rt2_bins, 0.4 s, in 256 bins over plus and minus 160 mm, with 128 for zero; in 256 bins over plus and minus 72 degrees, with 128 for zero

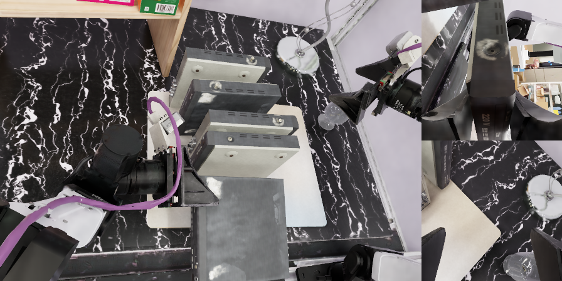R 359 -293 249, 78 48 -40, 60 -74 29, 87. L 165 12 144, 1 -99 -16, -26 -16 95, 33. Camera 5 202 697, 42 -33 -85, -14 -94 29

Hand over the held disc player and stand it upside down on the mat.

0 128 128 128 128 128 128 0 126 129 135 130 132 128 255
